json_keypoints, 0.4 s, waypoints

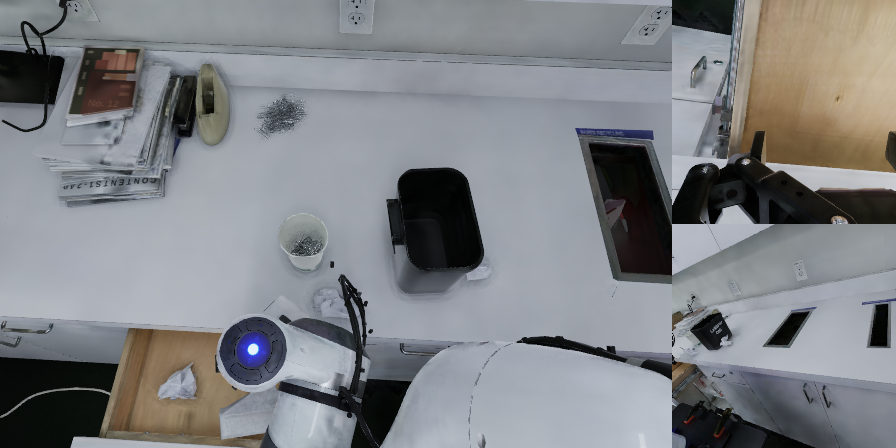R 357 527 -3, 12 12 -99, -14 98 10, 87. Camera 227 397 792, 45 0 -89, 1 -100 0
{"arm": {"points": [342.2, 512.5, 115.5, 364.7, 473.8, -8.1, 349.2, 579.6, 2.7]}}

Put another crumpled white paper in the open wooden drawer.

{"arm": {"points": [365.3, 338.0, 161.6, 373.2, 313.9, 32.6, 377.4, 418.3, 58.2]}}
